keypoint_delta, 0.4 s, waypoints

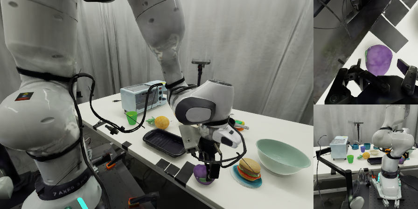R 183 421 367, 0 100 -1, 2 1 100, 88. Camera 468, 0 37 93, 100 0 0

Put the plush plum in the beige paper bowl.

R502516500502501502496500502
